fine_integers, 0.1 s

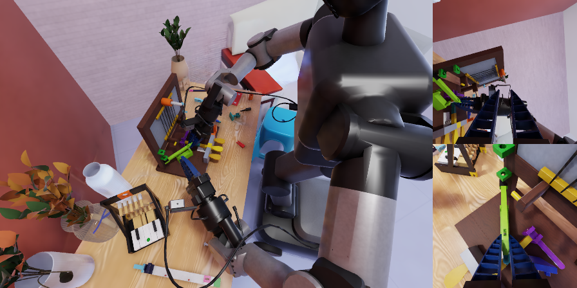R 448 22 93, 40 47 -79, 76 -65 0, 12. L 390 205 282, 69 -67 27, -35 3 94, 21. Camera 220 458 796, 13 -55 -83, -97 -22 -1
44756,2153,9278,-24862,-11502,-8550,1177,39033,20470,28156,12884,3831,8724,2085

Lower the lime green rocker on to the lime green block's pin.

44656,2107,9152,-24947,-11405,-8470,944,39016,20469,28142,12888,3847,8722,2126
